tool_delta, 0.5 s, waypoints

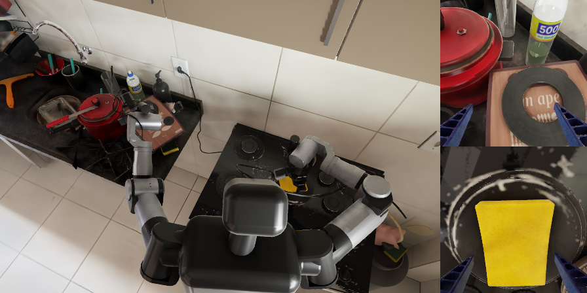R 331 1133 534, 1 100 0, -12 0 99, 95. L -418 979 830, -43 56 71, 85 -3 53, 99. Camera 1162, -1 84 54, 100 1 0

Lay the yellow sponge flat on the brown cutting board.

R476524475492510533494 L500500500500500500501
